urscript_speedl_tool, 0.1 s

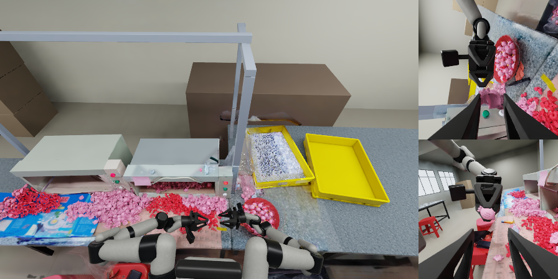R 56 1044 410, -98 -17 -13, -16 18 97, 43. L -26 1037 392, 96 27 9, -24 93 -27, 28. Camera 1255, -1 72 70, 100 1 0

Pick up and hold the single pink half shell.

speedl(in_tool([0.000, 0.000, 0.000, 0.00, 0.00, 0.00]), a=5) # right
rq_move(129) # right
speedl(in_tool([-0.017, -0.035, 0.122, 0.19, -0.09, -0.16]), a=5) # left
rq_move(188) # left
